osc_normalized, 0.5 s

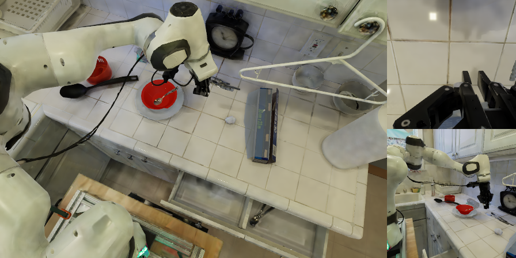R 586 -42 118, 2 -21 -98, 100 7 0, 16. Camera 166 -173 811, 35 15 -93, 40 -92 0

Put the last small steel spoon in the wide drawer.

[0.689, 0.054, -0.254, 0.008, -0.005, -0.056, 0.63]
